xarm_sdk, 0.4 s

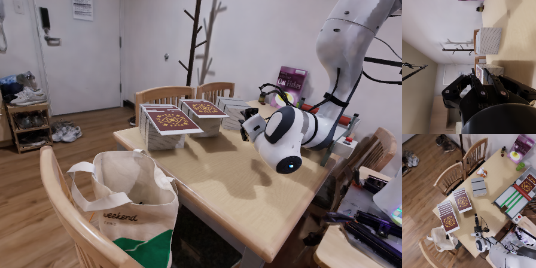R 556 90 162, 82 -58 0, 0 0 -100, 31. Camera 152 821 439, 58 -70 -42, -71 -68 15
arm.set_servo_cartesian([556.0, 90.3, 162.1, -90.1, -0.1, -125.1])
arm.set_gripper_position(298)

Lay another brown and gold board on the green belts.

arm.set_servo_cartesian([597.8, 127.5, 144.3, -90.2, -0.2, -116.2])
arm.set_gripper_position(295)
